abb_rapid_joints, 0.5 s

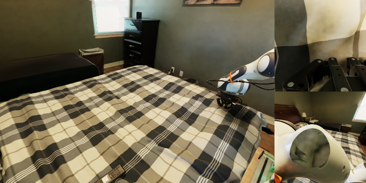R joints -55 60 0 -80 0 139 33, 397 -585 39, -1 2 -100, 100 0 -1, 12. Camera 180 543 713, 65 -56 -52, -63 -78 5
MoveAbsJ [-55.4,60.5,-0.5,-79.7,0.3,139.4,33.0], vmax, fine, tool0;
g_MoveTo 12.2;

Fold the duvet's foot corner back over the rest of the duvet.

MoveAbsJ [-55.6,52.5,-0.5,-85.5,0.7,138.4,32.8], vmax, fine, tool0;
g_MoveTo 0.0;
